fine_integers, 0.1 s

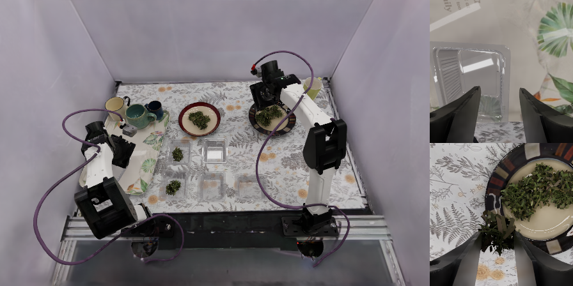R 468 -148 159, 52 20 -83, 36 -93 1, 34. L 246 421 98, 44 -1 -90, -35 -92 -16, 41. Camera -183 28 944, 51 2 -86, 0 -100 -2
46823,-14771,15860,-28614,-5351,-8776,3427,24561,42129,9763,-29262,5959,-6794,4140

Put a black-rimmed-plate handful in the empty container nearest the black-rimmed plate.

46359,-14091,15785,-28604,-5463,-8668,3062,23942,42330,9622,-29256,5950,-6773,4166
